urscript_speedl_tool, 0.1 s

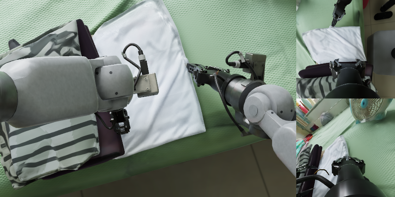R 102 1119 465, -49 65 58, 86 49 17, 10. L -66 1108 345, 3 99 14, 19 13 -97, 88. Camera 1168, 0 95 32, 100 0 0

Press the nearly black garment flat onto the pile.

speedl(in_tool([0.023, 0.029, -0.008, 0.03, -0.01, 0.01]), a=5) # right
rq_move(254) # right
speedl(in_tool([0.006, 0.002, 0.004, 0.00, 0.00, 0.00]), a=5) # left
rq_move(0) # left
